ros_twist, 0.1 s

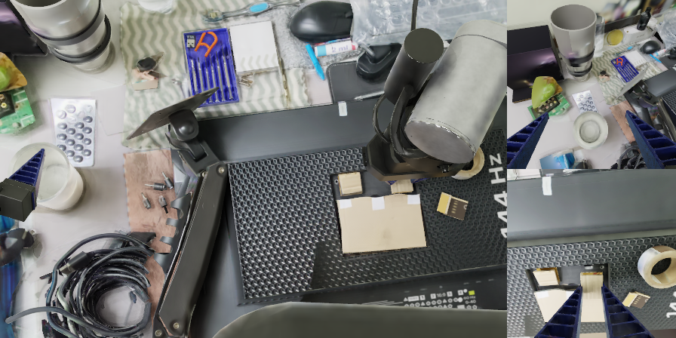R 342 -167 74, 0 0 -100, 11 -99 0, 26. L 334 318 223, 76 -23 -61, -26 -96 3, 103. Camera 144 25 896, 24 1 -97, 3 -100 0

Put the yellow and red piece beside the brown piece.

right_twist: {linear: {x: 0.009, y: -0.012, z: -0.010}, angular: {x: -0.01, y: 0.00, z: 0.17}}
right_gripper: {position: 0.019}
left_twist: {linear: {x: 0.000, y: 0.000, z: 0.000}, angular: {x: 0.00, y: 0.00, z: 0.00}}
left_gripper: {position: 0.103}
